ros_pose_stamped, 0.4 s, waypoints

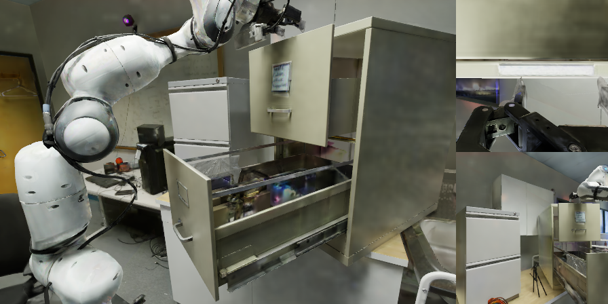R 611 -321 778, 86 -45 -24, 47 88 1, 73. Camera -165 -553 590, 81 53 -24, 54 -84 -5
pose: {position: {x: 0.6108, y: -0.3207, z: 0.7775}, orientation: {x: 0.192, y: 0.764, z: -0.146, w: 0.599}}
gripper: {position: 0.0735}

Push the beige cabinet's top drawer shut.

pose: {position: {x: 0.5931, y: -0.3102, z: 0.7812}, orientation: {x: 0.191, y: 0.764, z: -0.146, w: 0.599}}
gripper: {position: 0.0733}
